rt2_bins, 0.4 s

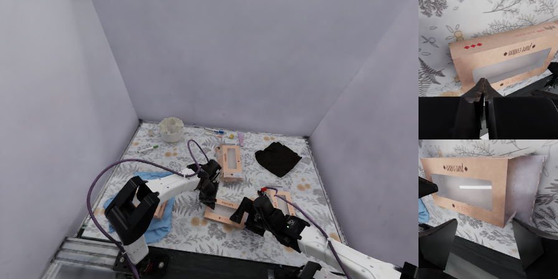R 178 -70 56, 42 43 -80, -15 -84 -53, 84. L 233 49 48, 3 -37 -93, -16 -92 36, 0. Camera -42 64 805, 66 4 -75, 10 -99 3

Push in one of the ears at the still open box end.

0 132 145 127 125 126 127 24 128 128 128 128 128 128 255
